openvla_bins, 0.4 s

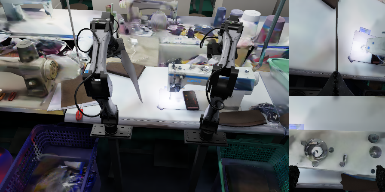R 373 -191 1204, 2 34 94, 100 5 -4, 94. L -121 -196 1171, 26 34 90, 94 -32 -15, 1. Camera 986, 0 -74 -67

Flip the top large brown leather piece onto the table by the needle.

128 128 128 128 128 128 255 133 161 133 116 150 105 0
